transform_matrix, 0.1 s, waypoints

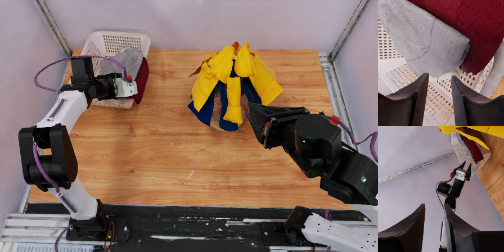R 208 -135 391, 89 34 -31, -35 6 -94, 25. L 473 301 141, 65 -39 -65, -74 -13 -67, 31. Camera -161 -6 962, 50 3 -87, 3 -100 -2
right matrix: 0.301 -0.348 0.888 0.208 -0.938 0.057 0.341 -0.135 -0.169 -0.936 -0.310 0.391; gripper: 0.025
left matrix: -0.178 -0.735 0.654 0.473 -0.913 -0.125 -0.389 0.301 0.368 -0.666 -0.649 0.141; gripper: 0.031

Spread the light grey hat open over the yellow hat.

right matrix: 0.296 -0.353 0.887 0.208 -0.939 0.064 0.339 -0.136 -0.176 -0.933 -0.312 0.391; gripper: 0.026
left matrix: -0.249 -0.783 0.570 0.472 -0.893 -0.042 -0.447 0.301 0.374 -0.620 -0.689 0.130; gripper: 0.030
